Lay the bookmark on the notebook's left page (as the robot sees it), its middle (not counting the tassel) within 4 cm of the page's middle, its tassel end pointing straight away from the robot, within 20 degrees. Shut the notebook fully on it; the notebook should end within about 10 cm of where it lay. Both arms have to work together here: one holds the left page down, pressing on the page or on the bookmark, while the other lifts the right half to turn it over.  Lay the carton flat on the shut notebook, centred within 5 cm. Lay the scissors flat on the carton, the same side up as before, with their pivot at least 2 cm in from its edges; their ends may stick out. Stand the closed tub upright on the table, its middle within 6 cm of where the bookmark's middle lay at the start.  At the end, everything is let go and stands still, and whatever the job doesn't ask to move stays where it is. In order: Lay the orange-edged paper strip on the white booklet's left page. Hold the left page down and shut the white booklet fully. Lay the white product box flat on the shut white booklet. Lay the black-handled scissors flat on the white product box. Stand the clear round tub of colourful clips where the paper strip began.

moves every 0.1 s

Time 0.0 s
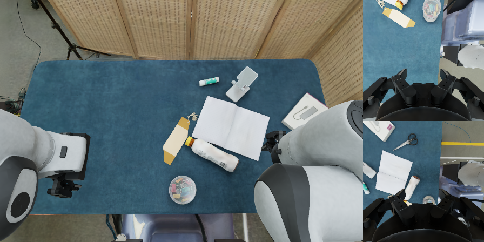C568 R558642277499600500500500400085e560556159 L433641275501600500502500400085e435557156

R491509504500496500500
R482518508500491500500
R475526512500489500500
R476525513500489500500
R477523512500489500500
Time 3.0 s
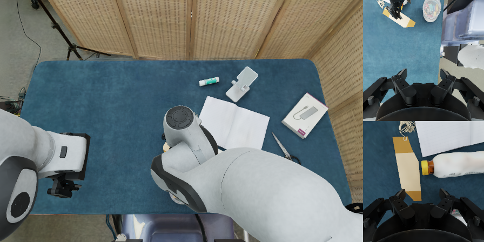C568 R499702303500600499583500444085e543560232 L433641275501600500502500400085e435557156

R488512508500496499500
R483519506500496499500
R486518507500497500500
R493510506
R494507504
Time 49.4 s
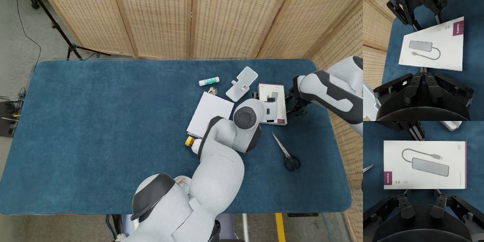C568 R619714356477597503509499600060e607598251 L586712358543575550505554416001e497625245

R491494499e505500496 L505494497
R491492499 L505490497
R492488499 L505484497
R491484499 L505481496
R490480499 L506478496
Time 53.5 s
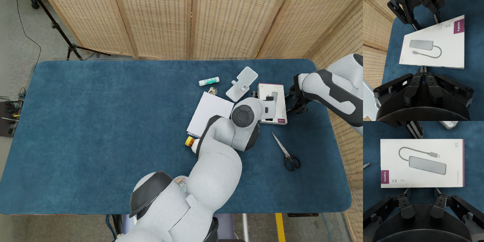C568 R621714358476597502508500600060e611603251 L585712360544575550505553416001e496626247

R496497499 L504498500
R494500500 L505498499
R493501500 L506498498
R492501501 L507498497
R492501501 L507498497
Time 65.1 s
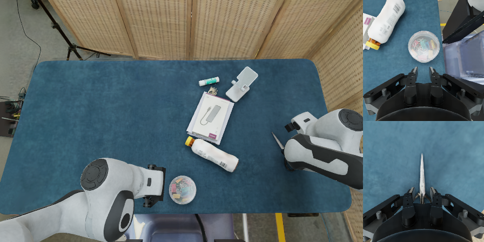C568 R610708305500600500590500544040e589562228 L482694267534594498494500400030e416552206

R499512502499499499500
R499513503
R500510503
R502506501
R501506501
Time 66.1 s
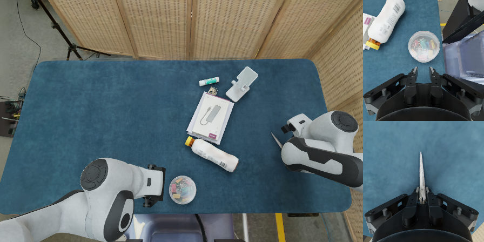C568 R610713305500600500590500545015e591565231 L482694267534594498494500400030e416552206

R500501501500500500486
R500501501500500500486
R500501500500500500486
R500492500
R500483500
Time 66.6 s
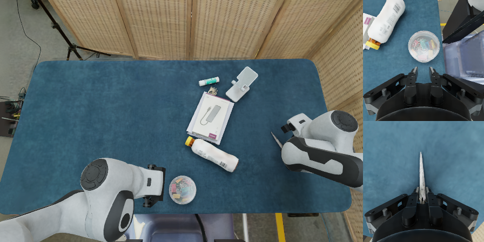C568 R610712306500600500590500545015e591565230 L482694267534594498494500400030e416552206

R500471499
R499466498
R499479498
R499494498
R499503499
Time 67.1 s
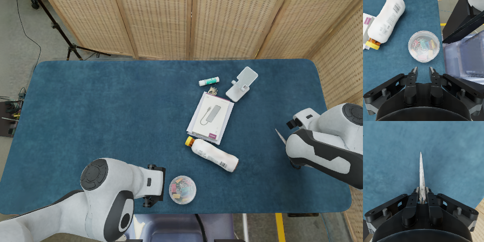C568 R609703305500600499590500544015e586560225 L482694267534594498494500400030e416552206

hold
R501498500
R501498499
hold
hold
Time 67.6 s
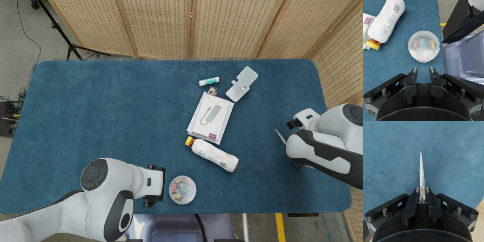C568 R610702305500600500589500545015e586560225 L482694267534594498494500400030e416552206

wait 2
R490493505
R480486510500501500490
R470486514500504500490
R468491515500507500490
R469496515500507500490
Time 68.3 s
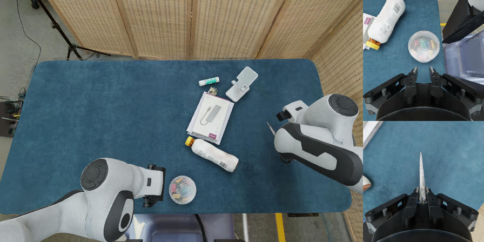C568 R597697311500600500592500539015e580558225 L482694267534594498494500400030e416552206

R483497510500504500490
R482498511500506500490
R477501512500509500490
R465501517500509500490
R476501512499506500490
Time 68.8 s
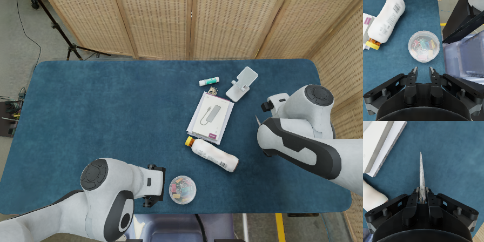C568 R583697317500600500596500527015e577559228 L482694267534594498494500400030e416552206

R482500512499507500490
R478501514500509500490
R466502518500509500490
R476501511500507499490
R482501512500507499490
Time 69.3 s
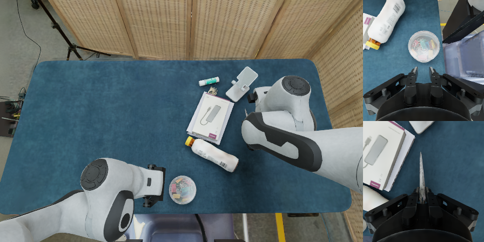C568 R571697323500600500599500514015e575560232 L482694267534594498494500400030e416552206

R478501514500509499490
R466501518500509500490
R477501512500506500490
R482501511500507499490
R478502514500509499490
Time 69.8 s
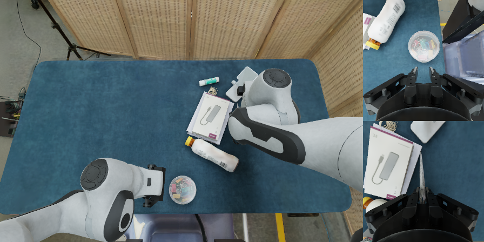C568 R558697329500600500600500497015e573562237 L482694267534594498494500400030e416552206

R465501518500509500490
R477501512499506500490
R483501512499507499490
R477502515500509499490
R465501518500509500490
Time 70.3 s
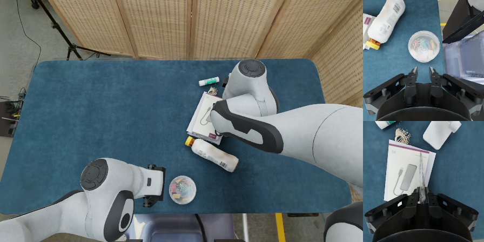C568 R543697336500600500598500482015e569566243 L482694267534594498494500400030e416552206

R480501510500506500490
R488504510500505499490
R482507511500507499490
R477514511500504500490
R487517508
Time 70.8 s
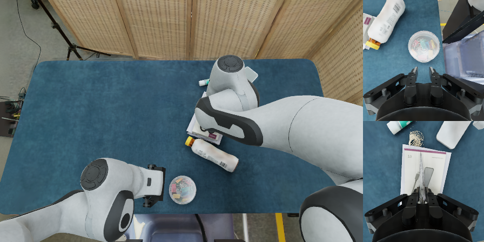C568 R532700341500600499596500474015e565570249 L482694267534594498494500400030e416552206

R502514504
R501508504
R498504501
R499505501
R501505501
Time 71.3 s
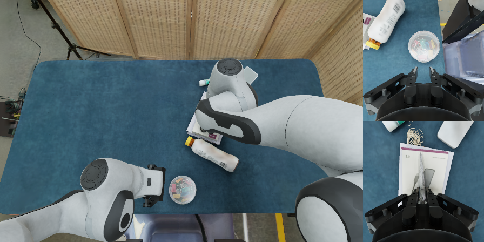C568 R533704341499600499596500473015e565573251 L482694267534594498494500400030e416552206

R500504502
R500502502501500499526
R499502501500500499526
R500502501500501500525
R500501501500501500518
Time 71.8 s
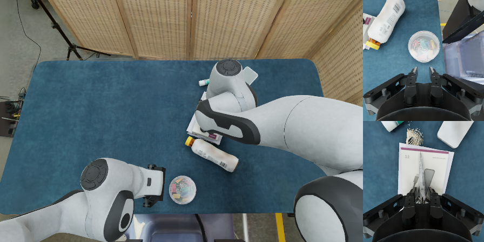C568 R533704341500600499596500473035e565573251 L482694267534594498494500400030e416552206

R500501501500500500510
hold
R500492501
R500482501
R500470499
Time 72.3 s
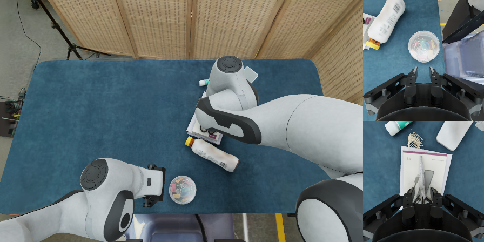C568 R533700342500600500596500473041e565572250 L482694267534594498494500400030e416552206

R500467498
R500481498
R500496498
R500505498
hold
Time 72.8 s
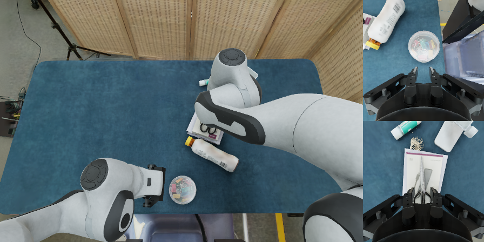C568 R533694342500600499596500473041e565568247 L482694267534594498494500400030e416552206

hold
hold
hold
hold
hold
hold
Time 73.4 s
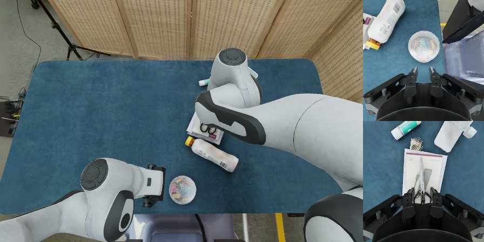C568 R533693342500600499596500473041e565568246 L482694267534594498494500400030e416552206

R498499491500505501490
R497498482499510502490
R494497471498514503492
R493496467498517504500
R493496465498518504500
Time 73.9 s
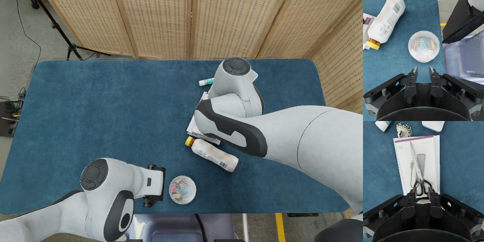C568 R531692329495600496587502451030e563563239 L482694267534594498494500400030e416552206

R494496465498518504500
R496498480499510503500
R495498480499510503500
R494498474498516504500
R496498478499510502500
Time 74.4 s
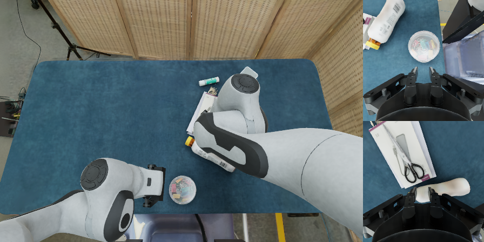C568 R529691316489599495572505430030e561557229 L482694267534594498494500400030e416552206

R495496478499510502500
R493498475498517504500
R497499479499511503500
R496497477500510502500
R492496474498516504500
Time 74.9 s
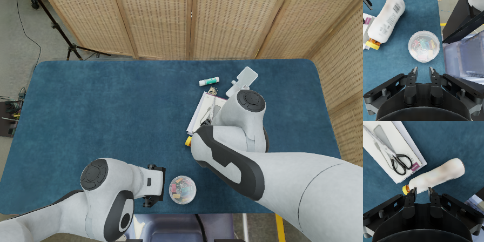C568 R526690304482598495552505415030e557553219 L482694267534594498494500400030e416552206

R496498479498510503500
R496496478499510502500
R493497476498516504500
R496498478499510502500
R494497477500510502500
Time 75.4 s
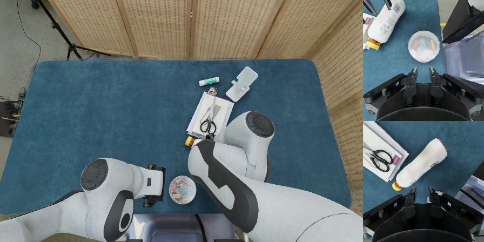C568 R524688291477597496532504405030e551550206 L482694267534594498494500400030e416552206

R492497475498516504500
R497499479499510503500
R495496478499510502500
R491496475498516504500
R496498478499510502500
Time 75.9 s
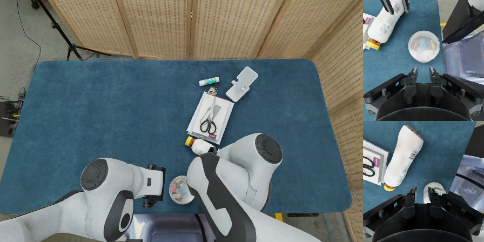C568 R522688280471596499509501400030e547550195 L482694267534594498494500400030e416552206

R495501479500506501500
R493505483499508502500
R496508478499508502500
R496505482500506501500e502501485
R496501491500503501500e503500492
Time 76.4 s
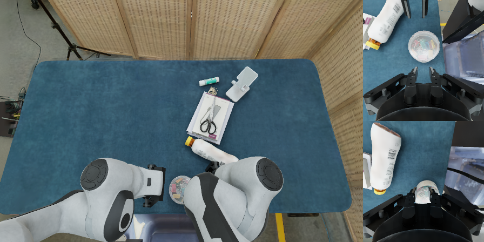C568 R521690269470595501496500400030e545551184 L482694267534594498494500400030e416552206

R498504495
R498505495
R497507493
R497506494
R498505496
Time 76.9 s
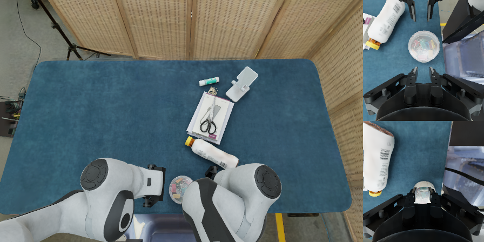C568 R520692266470595501495500400030e546550185 L482694267534594498494500400030e416552206

R498505496500501501500
R498505496
R498504496
R498501499
hold
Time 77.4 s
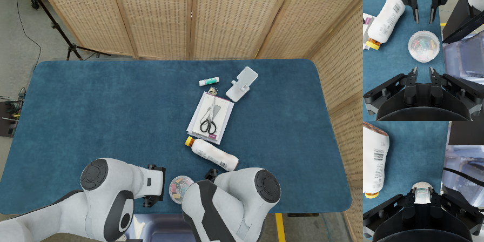C568 R520694264469595501495500400030e547550187 L482694267534594498494500400030e417552207

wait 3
R498509500 L501509499
R498519500 L502518499
R497526501 L503525499
R497525503 L504525501
R493516503 L506518501
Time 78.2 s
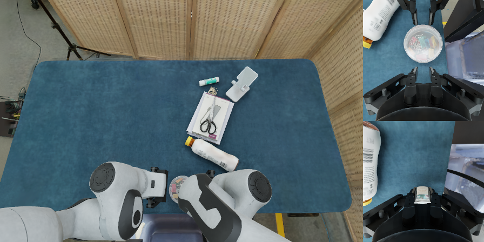C568 R519703264469595501494499400030e548550202 L483702266534594498494500400030e422553217

R492510501 L507512501
R490502501 L509505499
R492501501 L508502499
R493500501 L507500499
R492500500 L507500498
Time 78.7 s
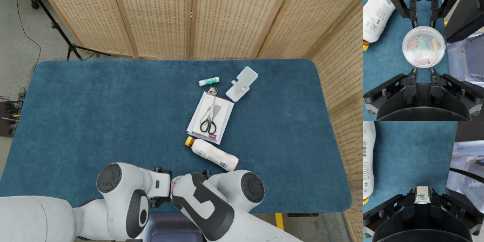C568 R516705264469595502494500400030e548551208 L486705266534594498494500400030e425555222

R491499500 L507498498
R491498500 L508498498e506499498
R491496500 L508495498e506497494
R491493500 L508493498
R491488500 L508489499
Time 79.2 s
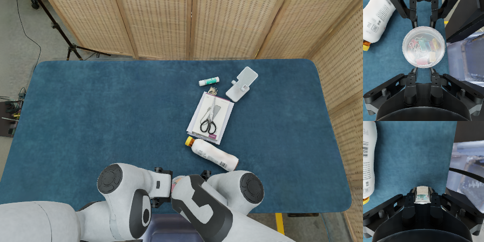C568 R516705264470595502494501400030e547551207 L486704266533594499494501400030e427554220

R491486500 L507486499
R491483500 L507483498
R491482499 L507481498
R492487500 L508486498
R492494500 L508493498
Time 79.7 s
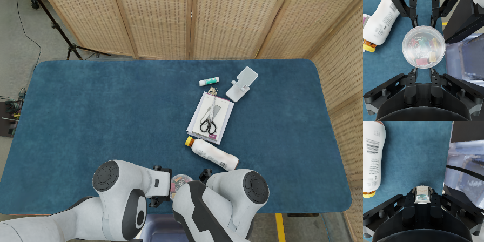C568 R516697265470595503494501400030e547550193 L486698266533594498494500400030e425551211

R492500499 L508497498
R492499500 L508497499
R492498501 L508496500
R492498501 L508496499
R492498501 L508496499
R492498501 L508496499
R488498510499497501500 L503496507500497499500
R483498520499495501500 L499496514500495499500
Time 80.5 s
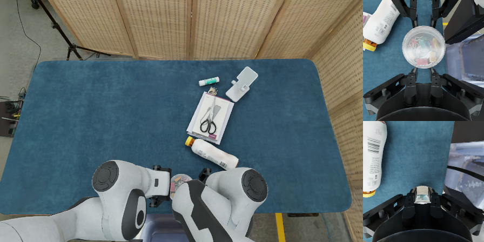C568 R515698267470595502497501400030e547550196 L485698268533594499497500400030e425552212

R478498530499493502500 L494496523500493499500
R477499532499492502500 L494496525500493498500
R481498524499494501500 L498496519500495498500
R481499523499494500500 L498496518500495499500
R479498525499493500500 L497496521499494499500
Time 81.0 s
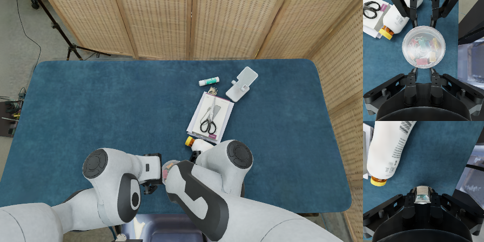C568 R508697281470595499509501400030e550552211 L478698279533594503509500400030e427552213

R478499528498494501500 L496496524500494499500
R479500528498493502500 L497496524500494498500
R478499527499492501500 L497497523500493498500
R478498525499493500500 L496497522500494498500
R480499526498493500500 L499497524499494498500
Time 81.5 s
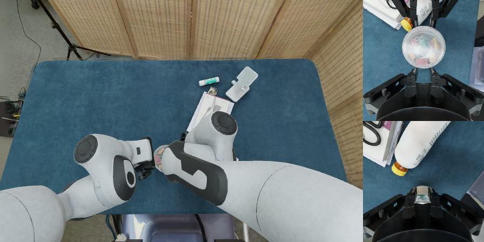C568 R500697297470595495521501402030e553556226 L471697291532594508522501402030e430553217

R481500528498492500500 L501497525499493499500e497505514
R483500527498493501500 L503497525500493499500
R486501526498493501500 L507498525500493498500
R489500528499492500500 L510500527500492498500
R490500524499493500500 L511500525500494498500
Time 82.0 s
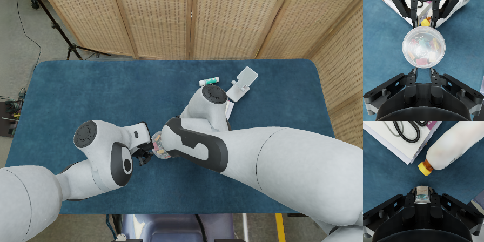C568 R497697313471595491534501406030e555562238 L469697303531594512535500406030e428555223

R493501524498493501500 L515499525500494499500
R495502525499491501500 L517500526500492499500
R496502523498493500500 L518499525500493499500
R494503517498494500500 L516502521500495498500
R492503513499494501500 L514503518500495499500
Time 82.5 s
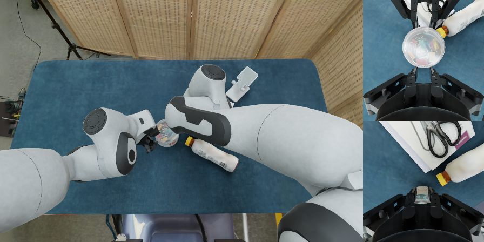C568 R499698327473595487545501411030e556569247 L472697313529594515546500411030e428558230

R493503511499495501500 L515503517501496499500
R493507504498497501500 L514506512
R490510497 L510509507
R489511495 L509510505
R490506496 L510505505
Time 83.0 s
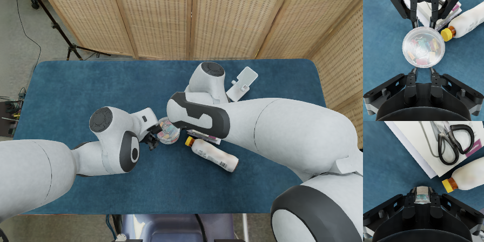C568 R500702330473595486548501412030e556573252 L474701316529594516548500412030e428561236

R491504496 L510503505
R490505495 L510505504
R490507494 L510506504
R490506495 L510505504
R490503495 L510503505
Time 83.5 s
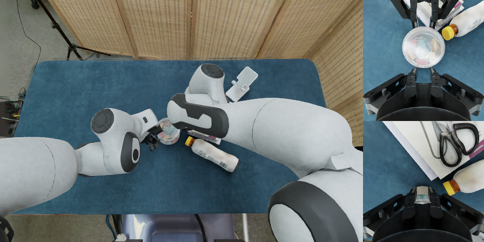C568 R500705330473595486548501412030e556574253 L474704316529594516548500412030e427563238

R490504495 L510503504
R490503494 L510503504
R490501494 L510501504
R490501494 L510499504
R490501494 L510499504
R490501494 L510499504
R490501494 L510499504
R490501494 L510499504
R490501494 L510499504
R496500498 L504499501
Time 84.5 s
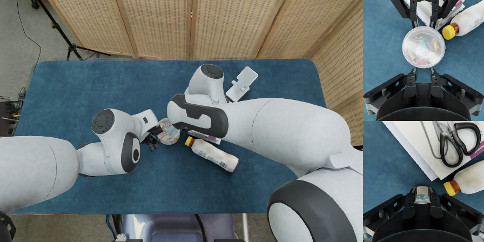C568 R500705330473595486548501412030e556574253 L474705316529594516548500412030e427563238

R502499502 L498498498
R507493505 L494491496
R512489507 L490486493
R515474507 L487473491499499500540
R513462505 L488463490499500500540
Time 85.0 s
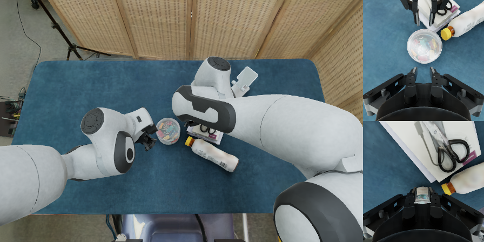C568 R504698333473595485548500412030e558572251 L470696315530594517549500413037e428558229

R513451505500500500540 L487456489499500500540
R515451506499500500540 L486456488499500500540
R516458506499500500540 L487461489500501500536
R514463506499500500540 L489465491500500500528
R507480502500499500536 L494481495499500499519
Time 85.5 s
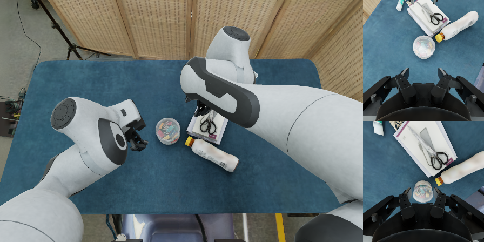C568 R511675337473595485548500412061e559565242 L464675311529594517549501413078e451551204

R502495500500499500528 L496497498499500499511
R500505499499500500520 L497506500
R501503501500501500512 L497503500
R502499501 L499501498
R502499500 L499501498
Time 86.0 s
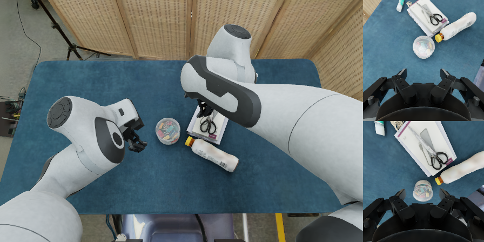C568 R510675337473595485548500412085e559565242 L464675311530594517548500413085e452551203

L498501499
hold
hold
hold
hold
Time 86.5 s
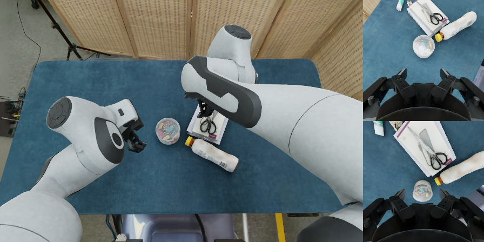C568 R511675337473595485548500412085e559565242 L463675311530594517549500413085e452551203

hold
hold
hold
hold
hold
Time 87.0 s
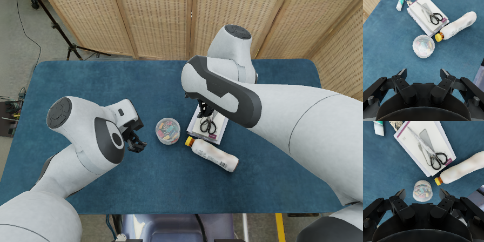C568 R511675337473595485548500412085e559565242 L463675311530594517549500413085e452551203

hold
hold
hold
hold
hold
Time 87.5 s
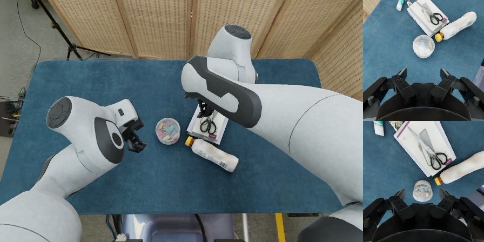C568 R511675337473595485548500412085e559565242 L463675311530594517549500413085e452551203

done
